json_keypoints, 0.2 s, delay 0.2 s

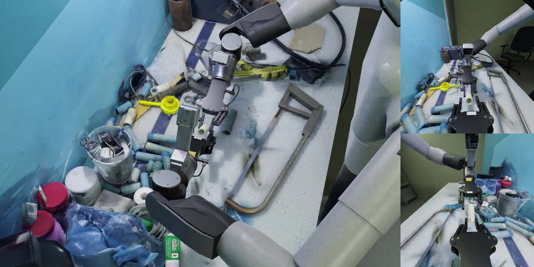R 421 24 103, -3 98 -21, 100 3 0, 21. L 419 70 132, 3 -91 -41, -100 -4 1, 43. Camera 193 732 1090, 19 -56 -81, -95 -32 0
{"right": {"points": [424.8, -93.7, 128.8, 400.6, 22.9, 103.5, 441.7, 24.1, 103.3]}, "left": {"points": [415.4, 179.9, 181.4, 387.8, 69.2, 132.7, 450.7, 71.6, 132.2]}}

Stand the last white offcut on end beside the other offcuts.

{"right": {"points": [424.4, -93.7, 128.7, 405.5, 23.0, 103.2, 436.5, 23.9, 103.1]}, "left": {"points": [415.5, 176.5, 180.3, 387.4, 65.8, 131.6, 451.4, 68.3, 131.1]}}
